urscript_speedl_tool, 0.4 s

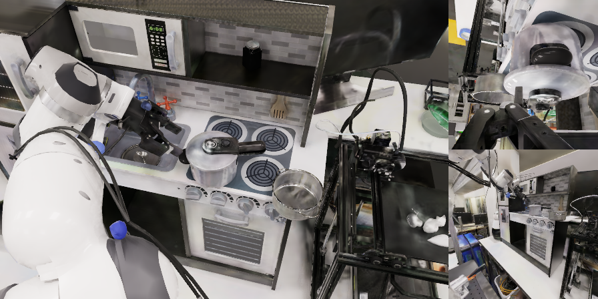R -108 646 634, 72 69 7, -11 2 99, 70. Camera 1294, 0 73 69, 100 0 0

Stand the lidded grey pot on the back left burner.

speedl(in_tool([0.003, 0.000, 0.000, 0.00, 0.00, 0.00]), a=5)
rq_move(51)
